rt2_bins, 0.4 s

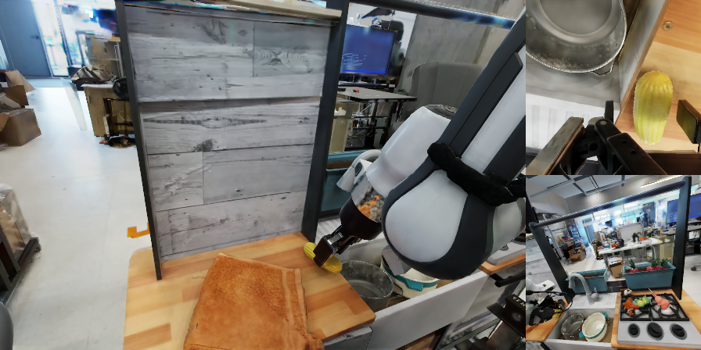R 603 166 137, 35 11 -93, -31 95 0, 62. Camera 274 458 510, 84 -33 -43, -34 -94 6

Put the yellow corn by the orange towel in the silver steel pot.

0 129 128 126 128 127 128 77
